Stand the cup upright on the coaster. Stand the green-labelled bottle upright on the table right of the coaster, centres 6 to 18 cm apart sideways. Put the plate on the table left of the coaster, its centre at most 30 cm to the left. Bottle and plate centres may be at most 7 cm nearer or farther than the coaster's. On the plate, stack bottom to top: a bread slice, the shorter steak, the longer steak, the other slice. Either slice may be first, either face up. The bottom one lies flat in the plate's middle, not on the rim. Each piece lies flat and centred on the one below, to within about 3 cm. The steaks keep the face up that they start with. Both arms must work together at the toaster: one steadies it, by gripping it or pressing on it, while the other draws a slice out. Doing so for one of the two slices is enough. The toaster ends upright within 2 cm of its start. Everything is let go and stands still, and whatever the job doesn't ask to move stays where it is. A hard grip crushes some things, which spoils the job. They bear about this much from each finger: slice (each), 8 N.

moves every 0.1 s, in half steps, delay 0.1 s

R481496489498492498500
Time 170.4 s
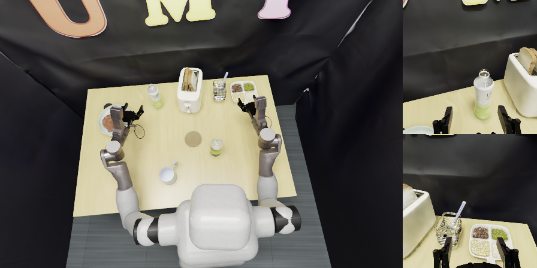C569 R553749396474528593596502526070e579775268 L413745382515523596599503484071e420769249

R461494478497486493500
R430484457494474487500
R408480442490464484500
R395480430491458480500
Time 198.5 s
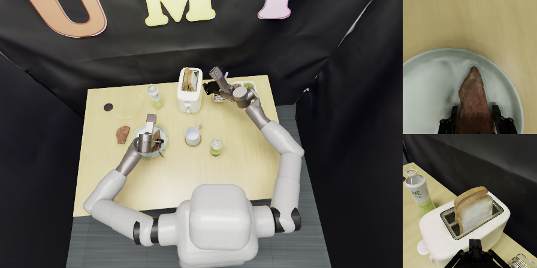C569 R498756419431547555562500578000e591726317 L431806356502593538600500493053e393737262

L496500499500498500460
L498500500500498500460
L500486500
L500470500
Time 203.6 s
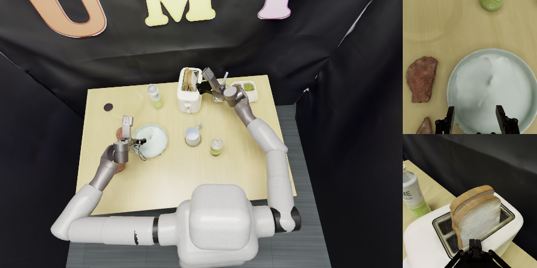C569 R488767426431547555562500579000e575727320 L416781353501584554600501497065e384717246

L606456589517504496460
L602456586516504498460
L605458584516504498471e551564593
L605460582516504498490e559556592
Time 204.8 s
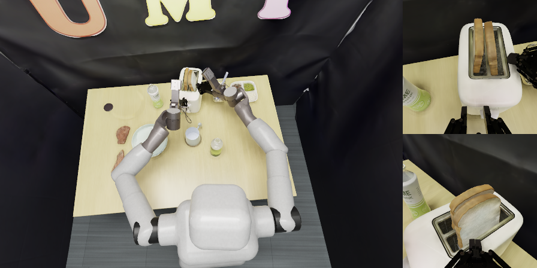C569 R488767426431547555562500578000e575727320 L471762406506564576600500492025e418736294

L500514569
L501508545
L499502522
L499498508
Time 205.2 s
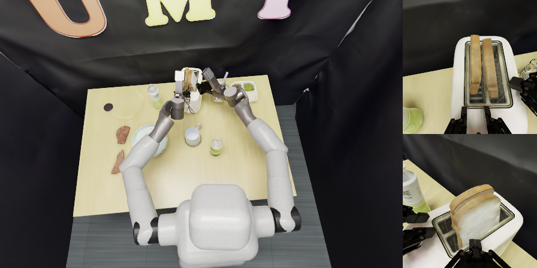C569 R488767426431547555562500578000e575727320 L472765416505565576600501492025e425733300

L498496502
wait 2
R500504500
R500512500
R500516500
R498516500
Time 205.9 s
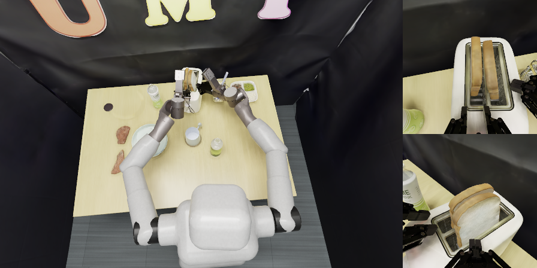C569 R489768426431546555562499578000e575727320 L472765417505564576600501493025e426733300

R498516498
R499516496
R499516496
R499514496
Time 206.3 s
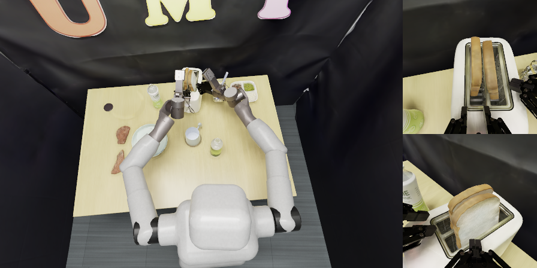C569 R488768427431546556562499578000e574727320 L471764417505564576600501493025e426733300

R499514496
R499514494
R499512494
R499512494
R499514494
R499514494
R501514494
R499516494
R499516494
R499516494
R499514494 L501500506
R499514494 L500500512
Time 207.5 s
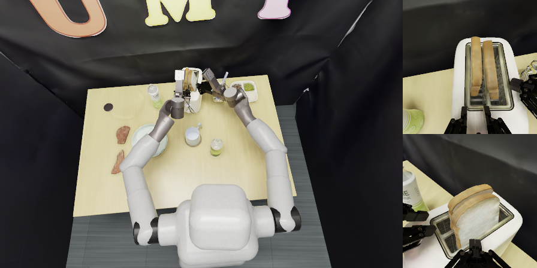C569 R488768427431546556562499578000e574728320 L471764417505564576600501493025e426732301

R499514494 L502500514
R499514494 L502502514502502500500
R499514494 L502502516
R499514494 L500502516
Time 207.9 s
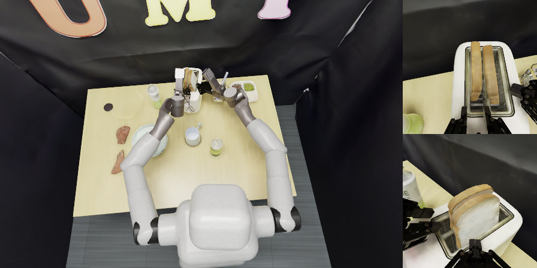C569 R488768427431546556562499578000e574728320 L471764420506564577600501492025e427731302

R499512494 L502500516
R499512494 L502502514
R501512494 L502502514
R499514494 L502502516
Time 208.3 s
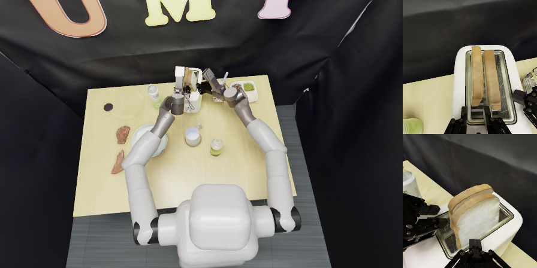C569 R488768427431546556562499578000e574728320 L472765423506564577600501492025e429730303

R499514494 L504500517
R499516496 L502502516
R499516496 L502502516
R499516496 L502502516
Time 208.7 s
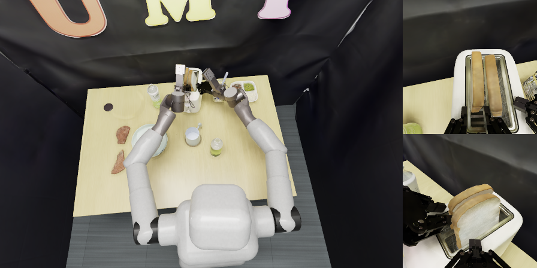C569 R488768427430545555562499578000e574728320 L472765426506564577600501492025e431728305

R501512494 L502500514
R501510494 L502500514
R499510494 L502500516
R501512496 L504502517
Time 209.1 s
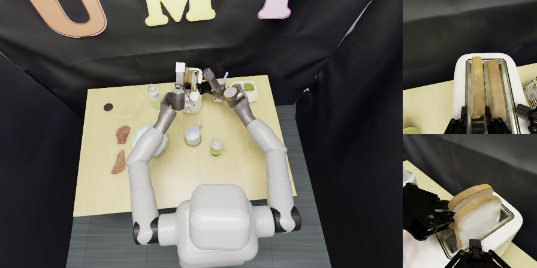C569 R488768426431546556562499578000e574728320 L472765429506564577600501492025e434726306

R501512496 L502502516
R501514496 L502502512
R501514496 L499502506
R501514496
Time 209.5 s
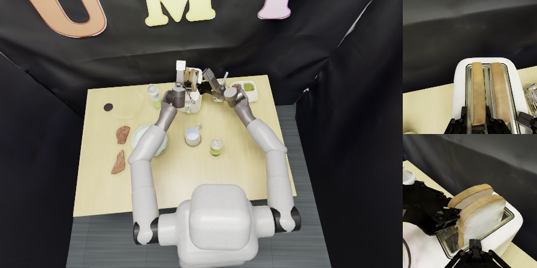C569 R488768426430546555562499578000e574728320 L472765431506564577600501492025e436725307

R501514496
R501512496
R501512496
R501512496
R501512496
R501512496
R501512496 L502500500500502500495
R501512496 L502500500500502500495
R501512496 L498500500500500500495
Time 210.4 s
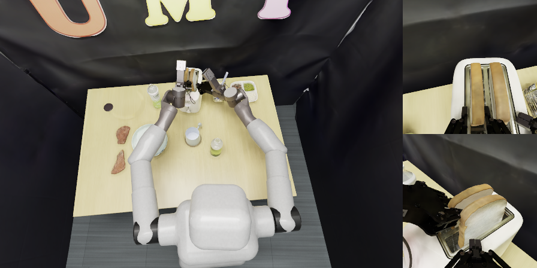C569 R488768426430546555562499578000e574728320 L473765431507564577600501491021e436725307

R501512496 L498500500500500500495
R501512496 L498500500498500500495
R501512496 L500500498498500500495
R501512496
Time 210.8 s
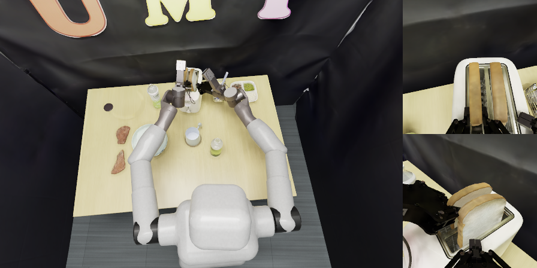C569 R488768426430546555562499578000e574728320 L472765431506564576600501491016e436725307

R501512496
R501512496
R501512496
R501512496
R501512496 L502484500
R501512496 L504466501
R501512496 L506438503
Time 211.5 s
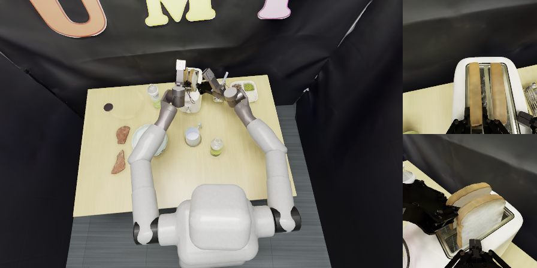C569 R488768426430546555562499578000e574728320 L472761431506565576600501491015e436723308

R501512496 L506424503
R501512496 L504422503
R501514496 L502426502
R501514496 L502446502
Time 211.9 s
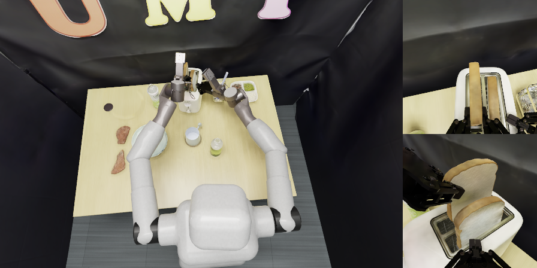C569 R488768426430546555562499578000e574728320 L473749431506565576600501491015e437719309

R501514496 L502460502
R501514496 L500482502
R501512496 L500492502
R501512496
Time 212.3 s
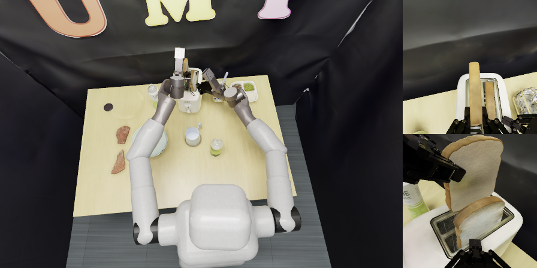C569 R488768426430546555562499578000e575727320 L473744431506564576600501491015e436717309

R501512496
R501512496
R501512496
R501512496
R501512496
R510494487496500497507 L495498479503506507500
R519474481 L490496460506514513500
R544454460500498502500 L481498426507526521500
R562440440503494507500 L476500403510532530500
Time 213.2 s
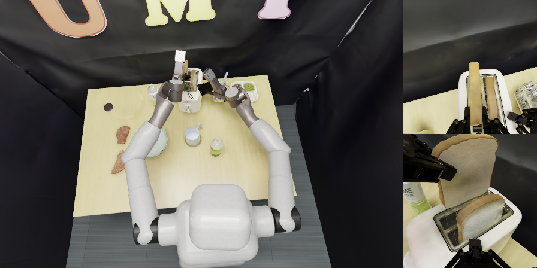C569 R492763422430547554562500579000e584728318 L471743423508562578598509482015e426719304

R583460419503488507500 L470502390513536534500
R589478406505486509500 L470508388513538536500
R594488401505486509500 L459514393513538536500e388468410
R594490399503484509500 L455520398515538537500e397458402
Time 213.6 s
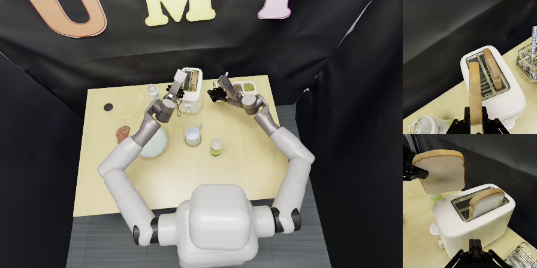C569 R511757402422540548553501585000e610729305 L464743400516556581582538458015e402717287

R592490397503484509500e599504410 L443526409517536537500
R592490399503486509500e589498404 L440534414517536535500
R581494391502486510500 L433542419519536533500
R576498386505484509500 L429548423519536533500
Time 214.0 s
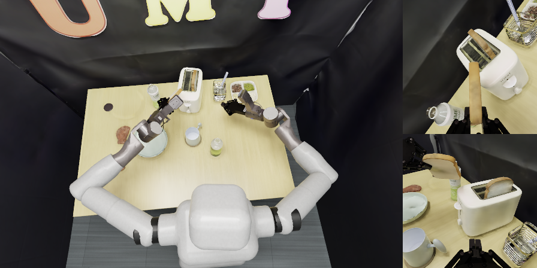C569 R527754381414532540542501591000e628726287 L452748385525548584556564447015e388712265

R561506378503484509540 L424560424517534533500
R549510374503484509540 L424566426517532533500
R518522369503484507540 L424576426518532531500
R494532368501486506525 L426580426518532531500
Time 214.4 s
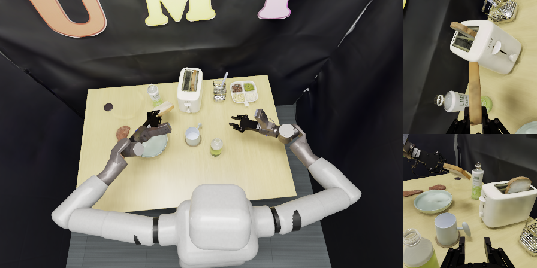C569 R533755356408525531532500595046e638718272 L439759371536541584525582449015e383709246

R478532379499488506512 L420588429516532531500
R477528395499490504505 L420592429516532531500
R480518428500492502500 L418596429517530533500
R487514454 L420598427517530533500
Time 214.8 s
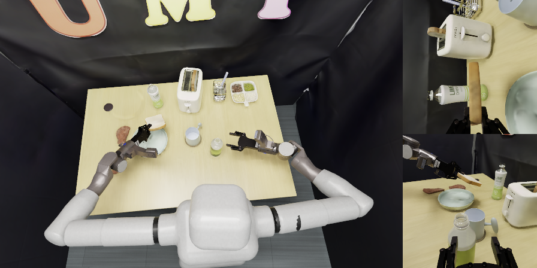C569 R530759339406523525526500597054e640713266 L427772360546538580496591459015e382708238

R495506481 L432598439513526524500
R499502492 L444598453509520520500
L472584473502510510500
L490570488
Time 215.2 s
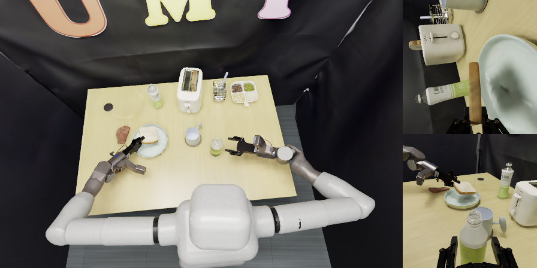C569 R529760336406523525526500597054e641712265 L416789351552538576478592469015e382710240

L501544496
L501530494
L499516496500500500512
L501508496500500500512
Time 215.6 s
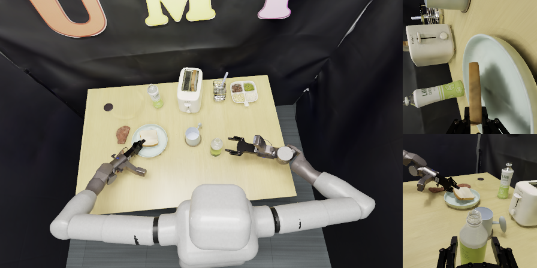C569 R529760336406523525526500597054e641712265 L416795351552538576478592468018e382712244

L501506496500500502509
L501504496
L501504496
L499504496
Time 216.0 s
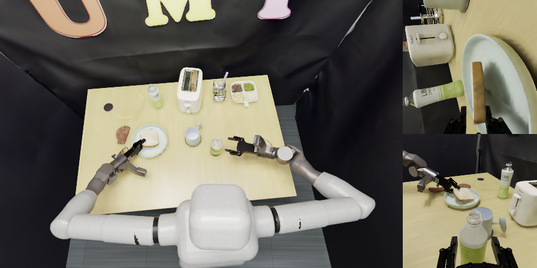C569 R529760336406523525526500597054e641712265 L416795350552538576478592469027e382713244

L501504496
hold
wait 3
R483500506500498502500 L490492484
R468498509501498504500 L478484470
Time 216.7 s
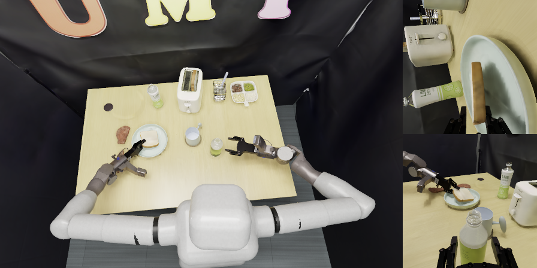C569 R528760336406522524525501597054e640714266 L416795349552539576477592468027e382712242

R449498517 L469478461
R440498521 L470474459
R443496518 L473450466497496495500
R455496514 L473426476495490493500
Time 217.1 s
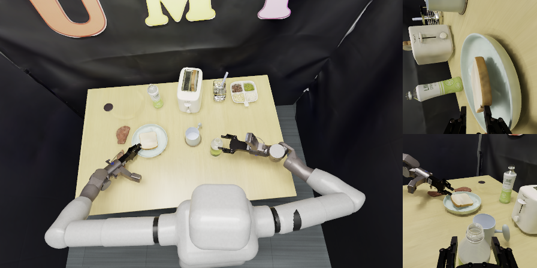C569 R518760339405521524525500597054e638720271 L410790340552540575478591466027e382708235

R472498510 L472438498490476486500
R485498508 L471470508481464479500
R495500505500500502460 L476494511477460476500
R499502504500500500460 L476500511477460476500
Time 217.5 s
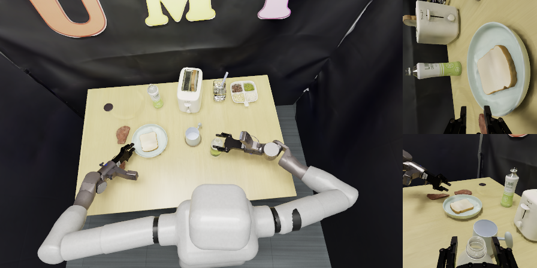C569 R514759340405520524524500597043e636724274 L404784340539545581500587452027e383703226

R500502502500500500460 L478506511477460476500
R500504502500500500475 L476506513477460476500
R500504502500500500475 L476506513475462476500
R500502500500502500475 L476504513477462476500
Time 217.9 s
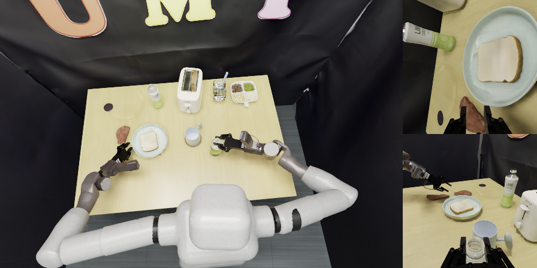C569 R514759341405520524524500597026e636724274 L398787342523555580531574440027e384702224

L476502515477460476500
L476504515477460476500
L477502517477460478529
L479504517477460478529
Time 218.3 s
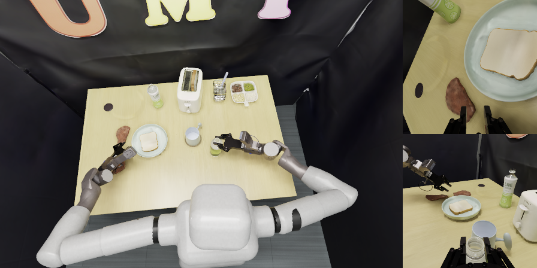C569 R514759341405520525525500597026e636724274 L392790343509567574560555442036e384703225

R500488498 L481502519479462477520
R500474500 L477502519479462477500
R500466502 L471504518477460476500
R499462504 L473504518477460476500
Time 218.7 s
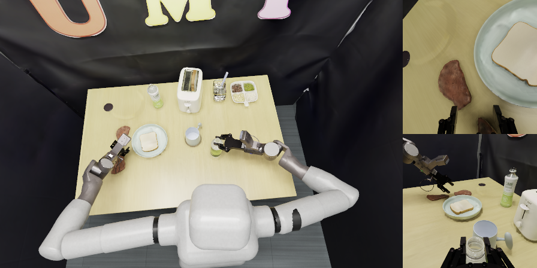C569 R514756340405521524525501597026e636723274 L387793344502578562583533456055e383705230

R498476502 L473502520477460478500
R498486502 L471502520477460478500
R500492502 L470502522479460479500
R499492504 L469504520479458479500
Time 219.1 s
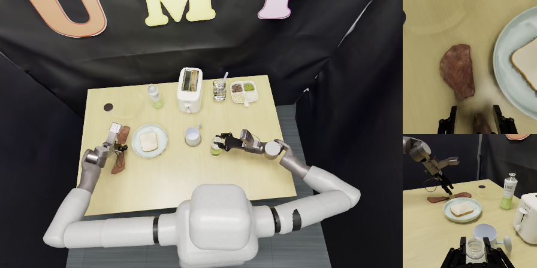C569 R514754340405521524525501597026e637722273 L382795346500589547597511478055e382707239

R499492504 L475502518482466483500
R500494502 L480498515488476488500
L488496512495488493500
L493496509
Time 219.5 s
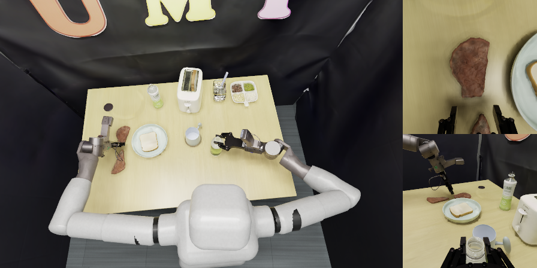C569 R514754340405520524525501597026e637722273 L378796348501593537600501495055e382709246

L499496506
L501496504
L501496504
L501496504
L501496504
hold
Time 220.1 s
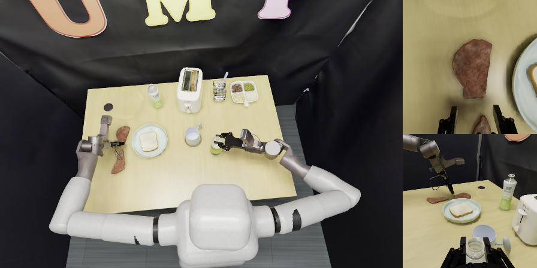C569 R514754341405520525525500597026e637722273 L378796348501593538600500496055e382709247

hold
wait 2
R501500518
R503502535
R507504562
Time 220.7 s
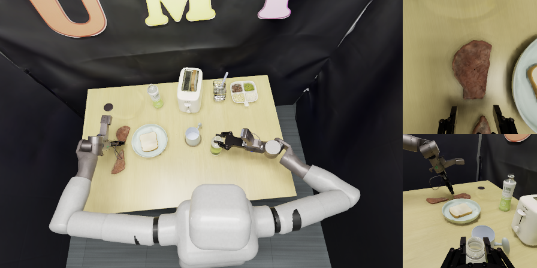C569 R514753344405520524525500597026e636723275 L378795348501593538600500496055e382709247

R507504578
R509504588
R507504586
R507518562
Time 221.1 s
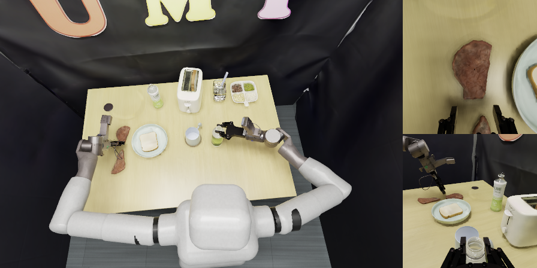C569 R516754359405520524525501597026e632728281 L378795348501593538600500496055e382709247

R503530537
R500532514
R497526504
R498514498498498500529
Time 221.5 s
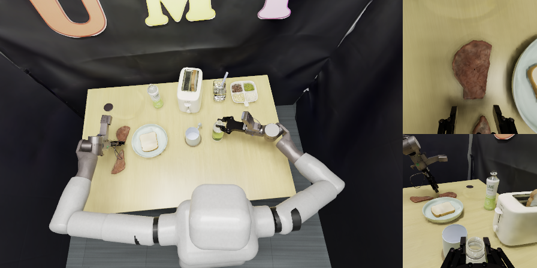C569 R516758364405520525525500597026e629731285 L378795348501593538600500496055e382709247

R498508498498498500529
R500506500500500500525
R500504500500500498507
R500506498
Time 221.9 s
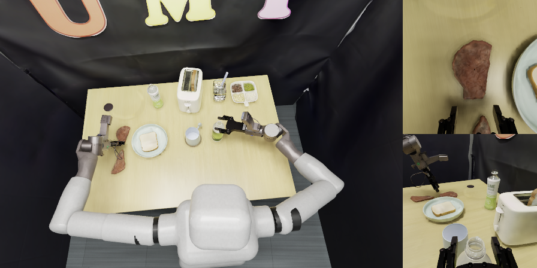C569 R516759364405520524525500597053e628731285 L378795348501593538600500496055e382709247

R500504498
R500504498
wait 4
R519498495 L500518512
R538494490 L500534524
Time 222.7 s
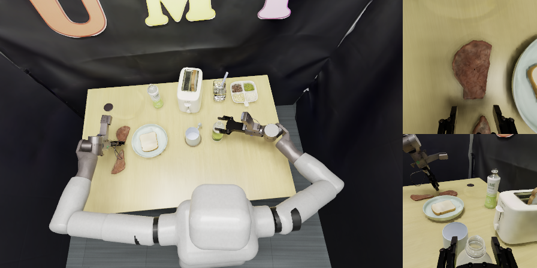C569 R517760363405521524524500597053e630730283 L378796350501592538600501496055e383710249

R571490484 L503554519
R592486479 L501562508
R600488481 L500550498
R592488481 L501530496
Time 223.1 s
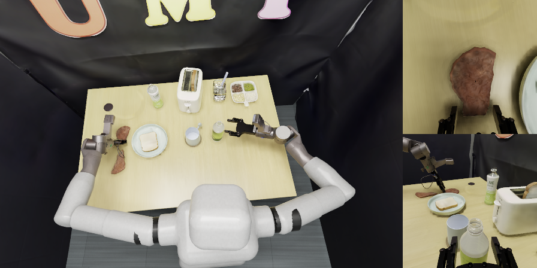C569 R533757359405520524524500597053e635724277 L379805353501592538600500496055e384712253

R565492485 L501514496498502500460
R544496492 L501508496498502500460
R521498497 L501506496500502500460
R508498501 L501506496500502500460
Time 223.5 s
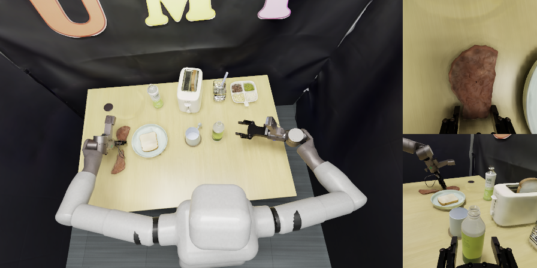C569 R543756356405521524524500597053e638718271 L378806353502592538600500495047e384713254

L501506496500500500460
L501506496
L501504496
L501504496
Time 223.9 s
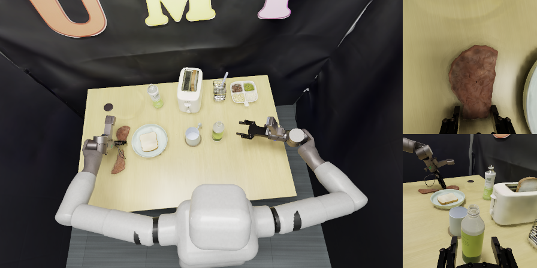C569 R543756357405521524525500597053e638718271 L378806353502592538600500495047e384712254

L501504496
L501504496
L501488496
L501472496
L500448500
L499434504
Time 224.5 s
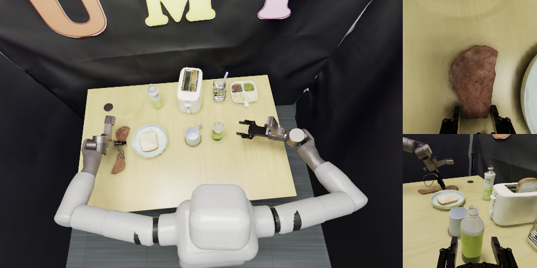C569 R543756357405521524525500597053e638718271 L379802352502593537600500495047e383712253

L499444506
L501460506
L501480504
L500490502
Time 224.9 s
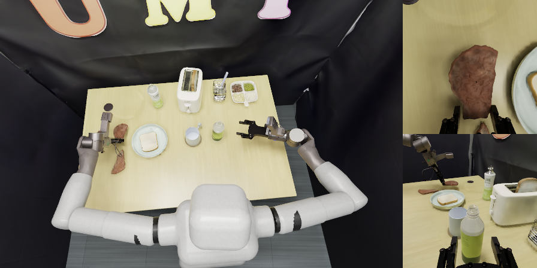C569 R543756357405521524525500597053e638718271 L379794352502593538600500495047e383710251

hold
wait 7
L521500497
L542500492500496500490
L580502480498492500490
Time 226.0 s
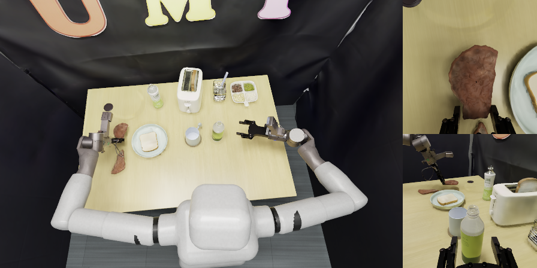C569 R543756357405521524525500597053e638718271 L382793352501592538600500497047e383710250

L603504471498492500490
L626504468498492500490
L632502467500490500490
L634502468500492500490
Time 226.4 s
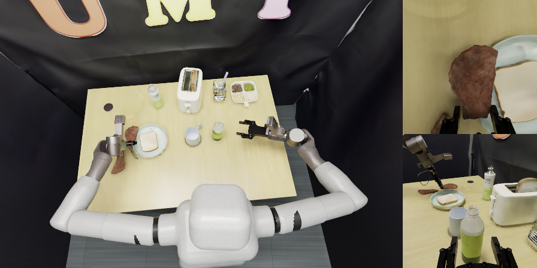C569 R543756357405521524525500597053e638718271 L404793346497592538600501507046e383710250

L632506467498492500490
L597524474
L563542481498500498490
L522540487
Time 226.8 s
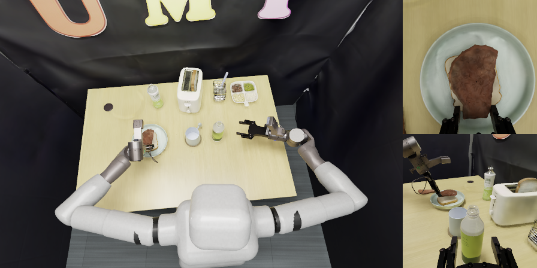C569 R543756357405521524525500597053e638718271 L423796342496592538599500511046e384713254

L507530491
L501516496498500502514
L501508496498498502514
L500504498500498500513
